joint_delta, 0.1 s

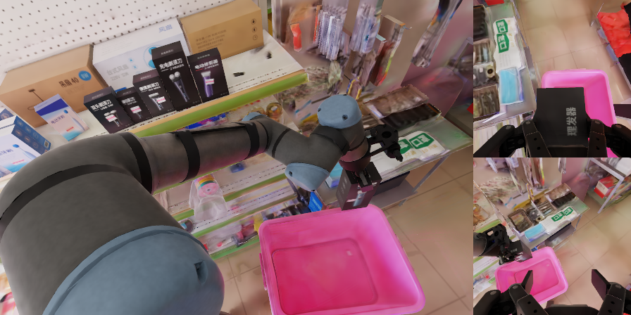R joints -71 -53 -112 -77 81 16, 375 -359 135, 50 0 -87, 1 -100 0, 88. L joints -115 -111 -104 -39 75 40, 492 -159 -166, 14 -35 -93, -93 -37 0, 61. Camera 79 -16 463, 52 30 -80, 30 -94 -16

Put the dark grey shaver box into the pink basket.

L452377489648517443461
